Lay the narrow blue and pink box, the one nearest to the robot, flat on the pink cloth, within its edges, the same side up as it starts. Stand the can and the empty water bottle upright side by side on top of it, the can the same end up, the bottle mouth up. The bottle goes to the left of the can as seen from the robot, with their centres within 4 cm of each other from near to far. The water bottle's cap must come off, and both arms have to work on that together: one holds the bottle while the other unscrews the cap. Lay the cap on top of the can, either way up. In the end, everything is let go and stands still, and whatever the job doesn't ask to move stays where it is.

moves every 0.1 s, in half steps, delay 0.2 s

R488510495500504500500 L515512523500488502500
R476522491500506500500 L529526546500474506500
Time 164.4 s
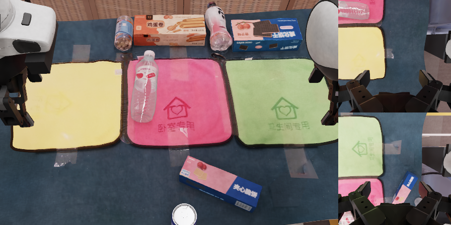C559 R568633330500600499502499400085e571547212 L439629327500600501504501400085e446547208

R478520493 L528524542498482506500
R480518493502506500500 L526522542498482504500
R480516493500508500500 L522518543500472504500
R478520491 L528524544500478504500
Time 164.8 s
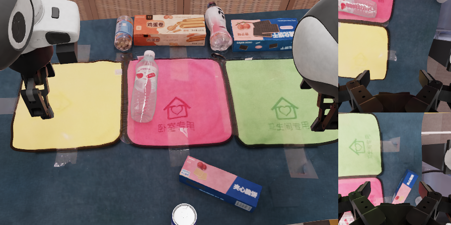C559 R564637328500600499499499400085e570547212 L444633333497600500517501401085e447543217

R473524490500506500500 L533530548496478506500
R471526490502510500500 L527524550498472504500
R473526488502508500500 L525520546498478506500
R471526488502508500500 L529526548498478506500
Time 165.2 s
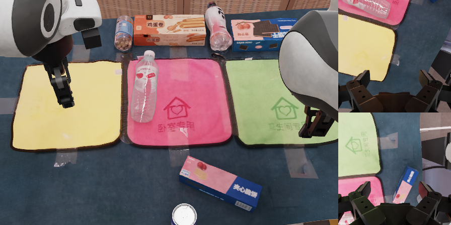C559 R560641327500600498494498400085e570547212 L450638342494600499535501406085e449540228

R471526488500508500500 L527524548498472506500
R473526490500506500500 L525520546498478504500
R471528490500508500500 L527526548496478506500
R471528490500510500500 L527526550496474506500
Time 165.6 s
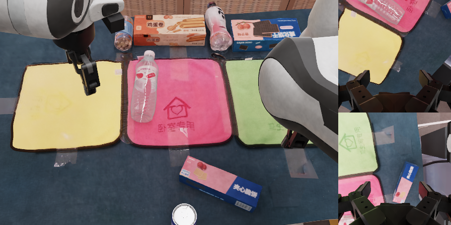C559 R554645324500600499489499401085e570547211 L455642350491600496550501413085e450539240

R473526490500506500500 L528522544496478506500
R471526490500506500500 L527524546496478504500
R471528488500510500500 L525522548496472506500
R471528490500508498500 L528522544496478504500
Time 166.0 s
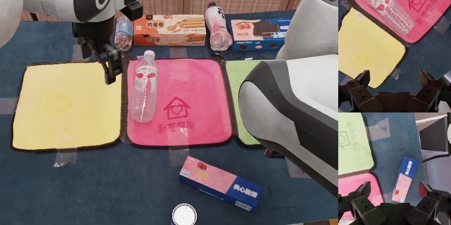C559 R548651322500600499483499401085e570547212 L461649361489599491565501424085e449540258

R471528490502508500500 L531526546494478504500
R471528490500510500500 L529524546494474504500
R473526490500506500500 L526520544496478504500
R473530490500506500500 L529526548496478504500
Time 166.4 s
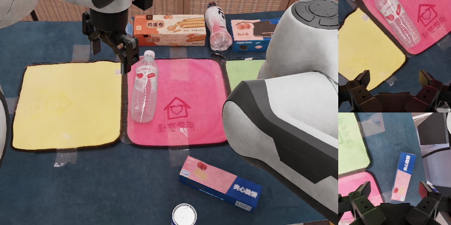C559 R543656320500600499477499403085e569546213 L466653369489599487577500436085e448543270

R474532493502510502500 L529524546494474504500
R476532491500508500500 L530520544494478504500
R476534493500506498500 L529526548494478504500
R476534493500508500500 L527528546494472504500
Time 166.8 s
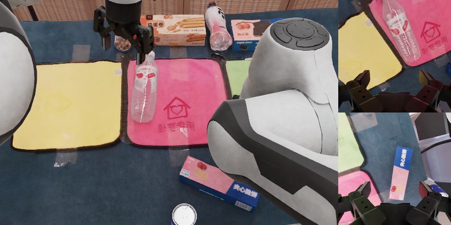C559 R537663318500600500471500404085e568545217 L473659379490598481588500452085e448550285

R476532493500508500500 L526524542494478502500
R484534493500508500500 L526536538494478502500
R488532497500508500500 L524538529494476502500
R490536497500506500500 L524538527494478502500
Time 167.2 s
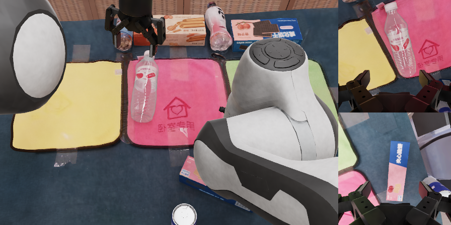C559 R533669316500600499466499406085e567543222 L478664387491597476594500466085e450558296

R494522500 L515524517496488500500
R496516500502504500500 L506516504498490500500
R498514500e485498509 L504518496498488500500
R496520498500504500500 L504528494496490500500
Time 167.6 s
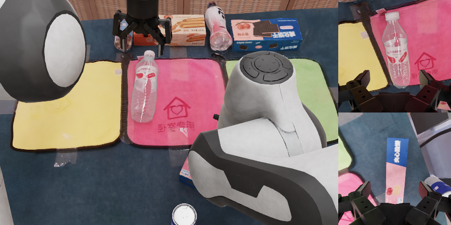C559 R531675315500600500462500407085e565541229 L482672393494596472598500481085e451566304

R496516500 L506528498498492500500
R496512502 L504516500498492500500
R498510500 L504510500500494500500
R498510500500502500500 L504514500498494500500
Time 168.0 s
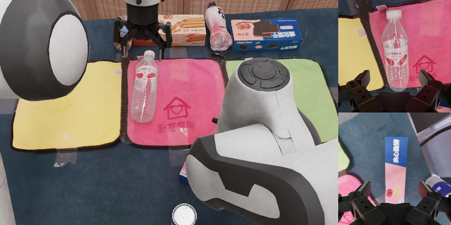C559 R531678315500600500460500408085e563541231 L483677392496595470599500488085e451568306

R498510500 L504518500498494500500
R498510500500504500500 L504516500498494500500
R498508500 L504508500
hold
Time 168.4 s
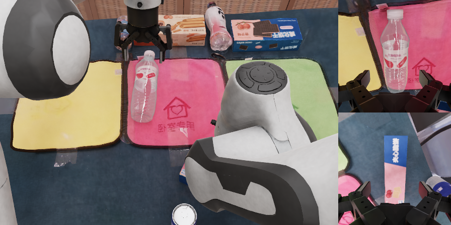C559 R530680315500600500459500409085e562540233 L483679392497595469600500492085e452569307

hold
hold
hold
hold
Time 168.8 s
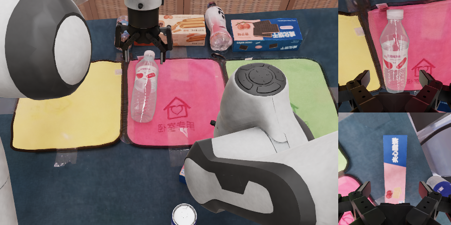C559 R530680315500600500458500409085e562540236 L483680392498595469600500493085e452570307

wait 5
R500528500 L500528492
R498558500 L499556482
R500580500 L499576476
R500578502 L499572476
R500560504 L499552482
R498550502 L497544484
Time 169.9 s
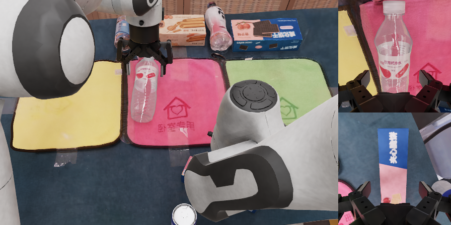C559 R530692315500600499458499409085e559540251 L483691388498595468600500494085e452572309

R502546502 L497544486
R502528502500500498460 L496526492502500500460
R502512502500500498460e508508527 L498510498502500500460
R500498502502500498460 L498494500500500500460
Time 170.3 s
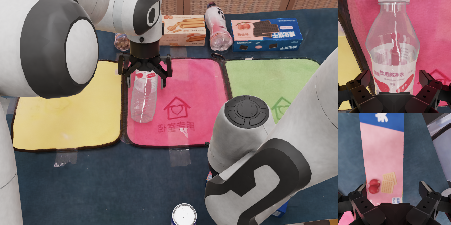C559 R530702315500600499458499409084e560542270 L483701385498595468600500494083e452574310

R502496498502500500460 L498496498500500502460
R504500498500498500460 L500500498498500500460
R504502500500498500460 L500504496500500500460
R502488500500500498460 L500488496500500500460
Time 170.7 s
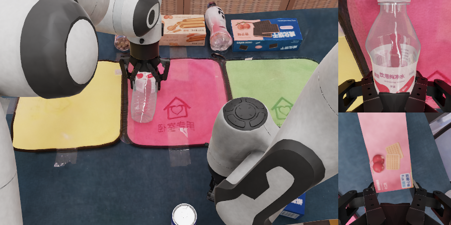C559 R529703315500600500458500409049e561543273 L483701385498595469600500494054e452574310

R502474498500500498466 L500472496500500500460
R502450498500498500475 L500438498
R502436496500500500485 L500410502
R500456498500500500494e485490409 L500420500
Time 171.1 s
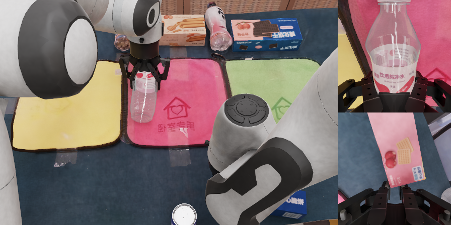C559 R530700315500600500458500409010e560542267 L483698385498595469600500494054e452572309

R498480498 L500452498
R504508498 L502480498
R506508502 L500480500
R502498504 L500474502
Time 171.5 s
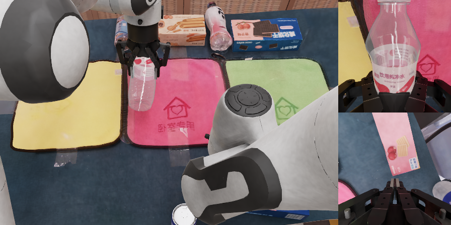C559 R529693315501600500458500409002e557540251 L483685385498595469600500494054e452566304

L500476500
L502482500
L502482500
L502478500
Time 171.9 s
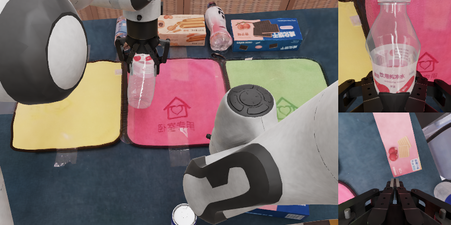C559 R530693315500600500458500409002e557540253 L483682385498595469600500494054e452565303

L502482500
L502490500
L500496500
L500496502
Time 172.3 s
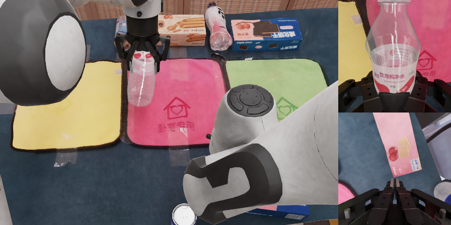C559 R530693315500600500458500409002e557540253 L483679385498595469600500494054e452564302

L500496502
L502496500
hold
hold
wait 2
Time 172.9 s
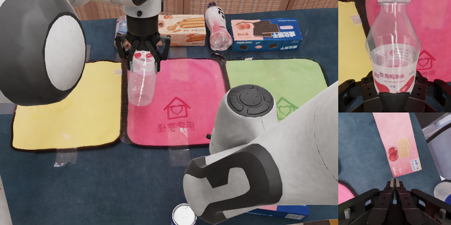C559 R530693315500600500458500409002e557540252 L483679385498595469600500494054e452564302

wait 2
R512488495500500500540
R523478491500500500540
R541480482496496494540
R547492479495492488540
R549502479493488480540
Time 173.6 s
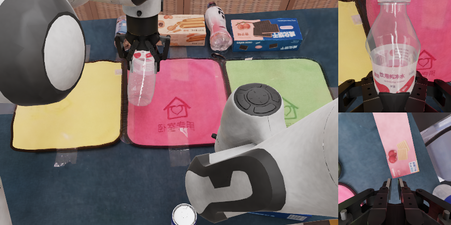C559 R533690314501600500459501409018e557540247 L483679385498595469600500494054e452564302

R545502485493484474540
R543500484492484469540
R543500486492484471536
R524500493495492484527
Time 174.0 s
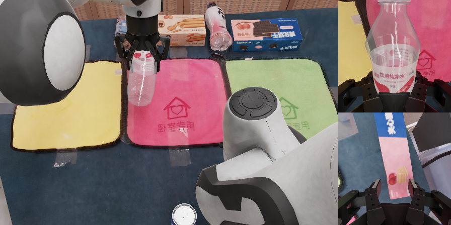C559 R543690309517598496468502405054e555540240 L483679385498595469600500494054e452564302

R520500493497492486518
R523500491495490486509
R529500492495490482500
R514500499498494492500
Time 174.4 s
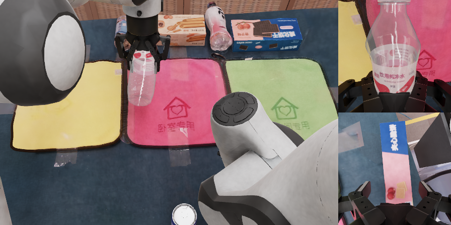C559 R549690307531595494477501403085e552541239 L483679385498595469600500494054e452564302

R510500499498496492500
R510502497496496492500
R514502495497496490500
R510502497496496494500
